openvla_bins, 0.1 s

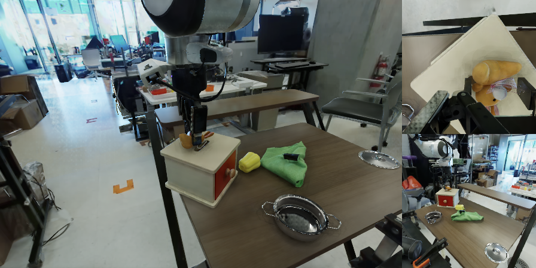R -21 5 476, 3 89 45, -33 -41 85, 60. Camera 353, -3 -89 -45

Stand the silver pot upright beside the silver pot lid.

128 126 127 128 128 128 173
